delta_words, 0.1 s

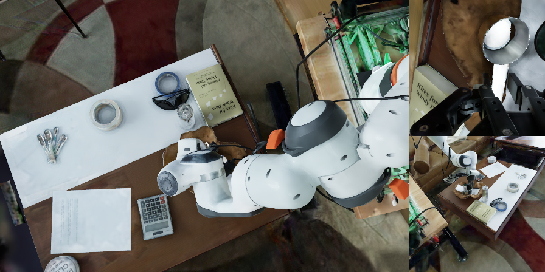R 28 1221 189, 38 85 38, -58 53 -62, 28. Camera 1271, 0 98 20, 100 0 0

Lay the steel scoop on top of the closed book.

R right 3 down 4 near 2 tipnear 1 cw 2 tipright 1 open 1
